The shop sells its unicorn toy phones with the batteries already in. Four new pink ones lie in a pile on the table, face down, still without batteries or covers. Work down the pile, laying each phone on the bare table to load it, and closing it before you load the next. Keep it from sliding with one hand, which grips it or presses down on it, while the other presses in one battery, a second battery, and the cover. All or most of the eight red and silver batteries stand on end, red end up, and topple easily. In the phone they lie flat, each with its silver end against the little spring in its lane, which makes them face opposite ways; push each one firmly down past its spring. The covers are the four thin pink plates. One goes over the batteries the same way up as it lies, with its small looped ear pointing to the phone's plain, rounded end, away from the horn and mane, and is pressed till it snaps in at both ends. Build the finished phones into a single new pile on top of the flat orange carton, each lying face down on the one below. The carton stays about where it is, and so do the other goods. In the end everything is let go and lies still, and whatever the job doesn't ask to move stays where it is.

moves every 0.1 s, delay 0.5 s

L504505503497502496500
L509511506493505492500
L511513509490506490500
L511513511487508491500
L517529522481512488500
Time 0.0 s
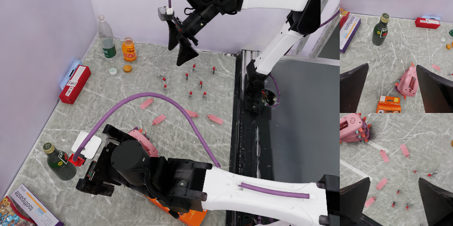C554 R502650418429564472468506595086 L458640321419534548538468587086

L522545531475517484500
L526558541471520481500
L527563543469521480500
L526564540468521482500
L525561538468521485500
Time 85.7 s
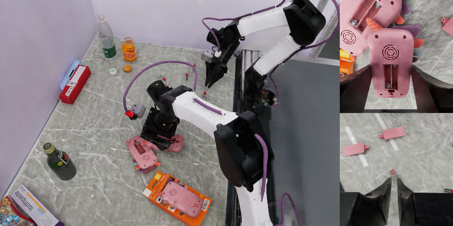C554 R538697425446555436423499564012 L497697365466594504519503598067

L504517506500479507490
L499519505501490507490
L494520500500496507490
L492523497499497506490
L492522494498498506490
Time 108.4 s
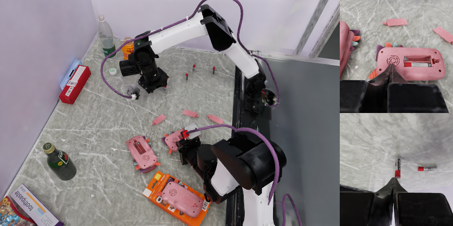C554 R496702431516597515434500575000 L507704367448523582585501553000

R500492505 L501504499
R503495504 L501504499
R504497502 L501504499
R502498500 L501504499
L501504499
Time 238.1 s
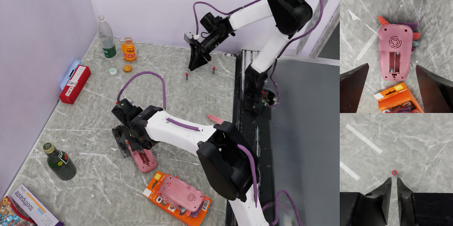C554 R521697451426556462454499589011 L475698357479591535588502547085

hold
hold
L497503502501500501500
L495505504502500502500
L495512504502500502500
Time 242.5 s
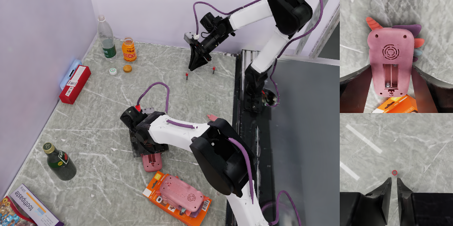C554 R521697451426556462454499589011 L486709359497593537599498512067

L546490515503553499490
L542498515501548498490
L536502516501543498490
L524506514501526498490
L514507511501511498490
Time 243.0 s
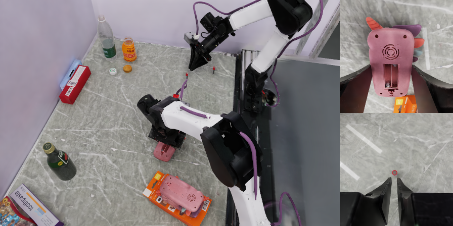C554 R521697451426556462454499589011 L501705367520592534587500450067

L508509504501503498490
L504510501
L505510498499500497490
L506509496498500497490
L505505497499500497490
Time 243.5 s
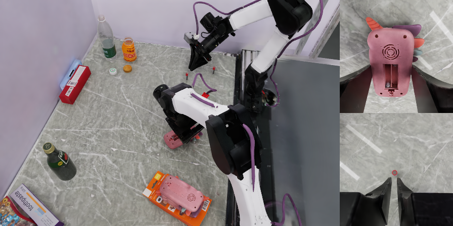C554 R521697451426556462454499589011 L513706376533592523551503414067

L505503498499500497490
L505502498
L505501498
L505501498
L505501498
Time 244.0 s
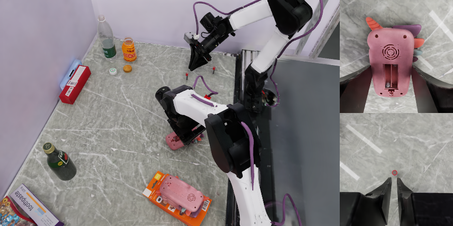C554 R521697451426556462454499589011 L514709376534592522550502413067

L504501498
L504501498
L502501499
L502501499
L502501499
L502501499
L502501499
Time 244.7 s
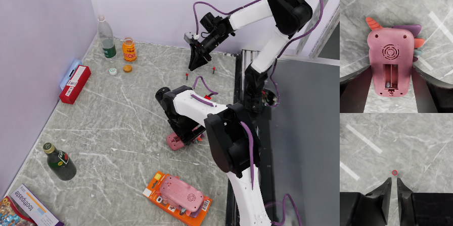C554 R521697451426556462454499589011 L515709376535591522550502413067

L502501499
L502500499
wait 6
R497501501501501501521 L499500500500499500519
R493502503502501502521 L499500500500499500519
R490507502502501503515 L499500500500499500519
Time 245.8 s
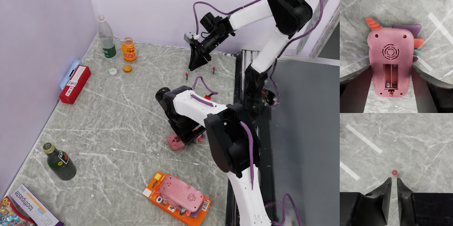C554 R521697451426556462454499589011 L515709376536591522549501413067

R489514501502501502500 L497498500
R491521496 L497492498500500502500
R493525493499500499500 L497489494498500501500
R495522493 L497478492
R496519494499500498500 L496467492498499501500
R499515493 L493459505503497502500
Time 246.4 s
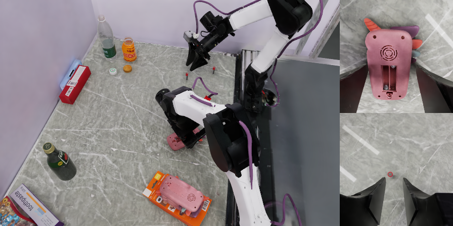C554 R519696453424554464455496589032 L516710375538590521549499413085

R501513493498500497500 L491453515508494503500
R503511493498500497500 L489455523517481499500
R503510494498500497500 L489457526524468494500
R503509495 L491463520526462491500
R503508495 L489468518526461491500
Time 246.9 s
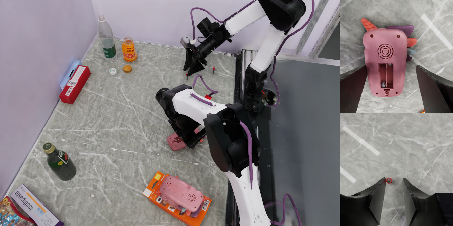C554 R517702451424554463454497589032 L517708374540590517549495413085

R503508495 L489472519524464492500
R503508495 L490474521524467493500
R503507495 L489474521524468494500
R503505497 L487472520524468494500
R501502499 L485470520525468497500
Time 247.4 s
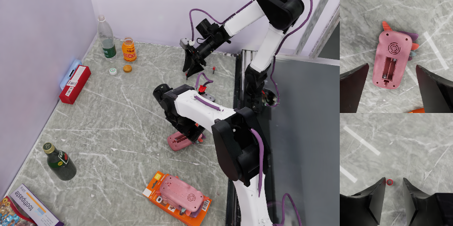C554 R516703451425554463454498589032 L517699376538584538570500429085

L483468520525469499500
L482467518526469503500
L479466518526469507500
L479464517526467509500
L479462517527466510500
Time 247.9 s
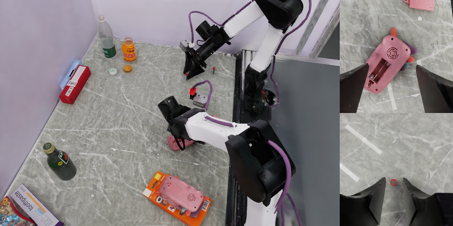C554 R517705449426555462454499589032 L520699375528572564592498462085

L479459515529463510500
L477458512531461510500
L476458509532460509500
L477457507533459509500
L481461506530463510500
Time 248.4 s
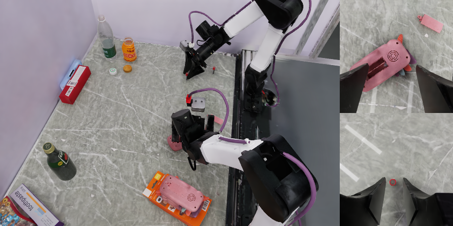C554 R517705449426555462454499589032 L521698375507559580600497493085

L485467505527468510500
L487477503521474508500
L488484500517479507500
L490485500513484506500
L493486501511489505500
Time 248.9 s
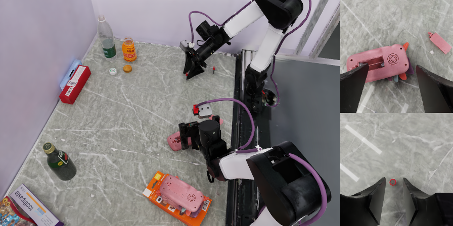C554 R517705449426555462454499589032 L523698375475544586596500528085

L492482502510491504500
L490480502510492504500
L489479501510492504500
L489479501510493504500
L490479502510493503500
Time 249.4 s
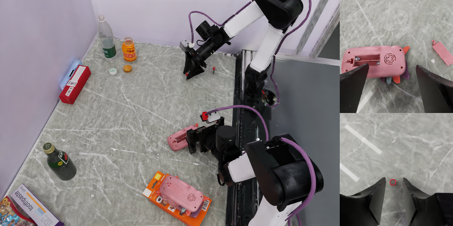C554 R517705449426555462454499589032 L525701375458535584590502544085

L490480501510494503500
L491482501509494503500
L493484502507496503500
L495487503506497502500
L498491503504499501500
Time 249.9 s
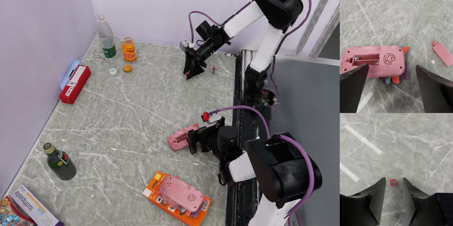C554 R517705449426555462454499589032 L525701376456534583589502546085

L500494502
L501498501
hold
hold
hold
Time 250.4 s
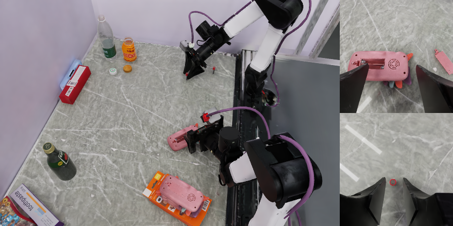C554 R517705449426555462454499589032 L523698376451527583586501551085

R500500500500500500468 L502499501501501500460
R500500500500500500468 L502498502502501501460
R500500500500500500481 L503501502502501501460
R500500500500500500491 L504506502502501501460
R500500500500500500491 L504514500501501500460
R500500500500500500491 L504518498500501500474
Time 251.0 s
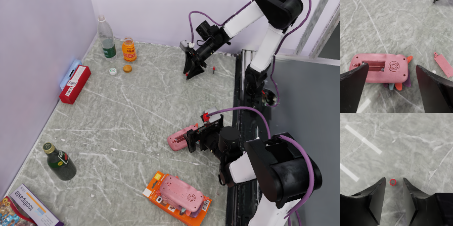C554 R517705449426555462454499589026 L523697376450526583586501551080

R502496498499501498491 L502516498
R505492497498501497491 L501512499500500500500
R507490496499505493491 L501509500
R507487496500508490491 L501509499
R505488488507510482491 L501510498
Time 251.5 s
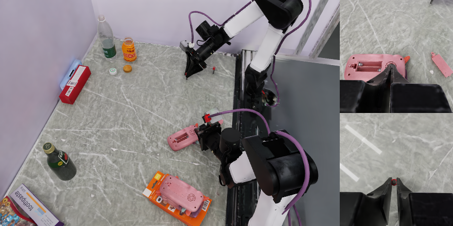C554 R517705449426555462454499589010 L524698377452524584587500550001

R505491480512512474491 L500512497499500500500
R503491468515511470491 L500509497
R502490465517512470491 L500509497498500500500
R503489458519512469491 L500508497497500500500
R503488452521511468491 L500509497497500500500
